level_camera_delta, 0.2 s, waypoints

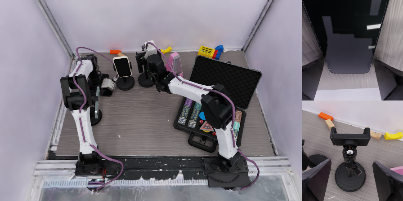R -46 749 666, -31 22 92, 94 -3 33, 71. L -370 952 629, 1 100 0, -15 0 -99, 86. Camera 965, -3 87 50, 100 3 0

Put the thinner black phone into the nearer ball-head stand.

R500501500500500501499 L497499501500500500501
